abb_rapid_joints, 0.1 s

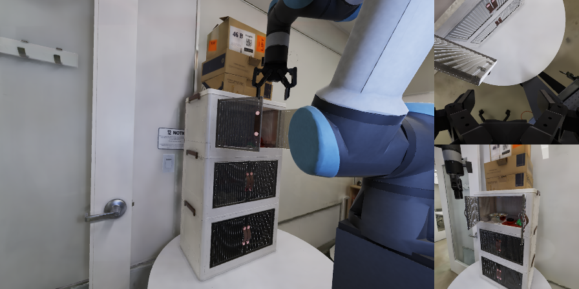R joints -204 -119 116 -91 -89 17, 331 1 770, 5 -1 -100, -66 -76 -3, 80. Camera -107 452 626, 87 -49 -4, -49 -87 5
MoveAbsJ [-204.3,-118.6,116.4,-90.8,-89.3,16.7], vmax, fine, tool0;
g_MoveTo 80.4;

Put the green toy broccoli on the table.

MoveAbsJ [-209.1,-127.9,124.8,-97.2,-89.6,6.4], vmax, fine, tool0;
g_MoveTo 75.0;
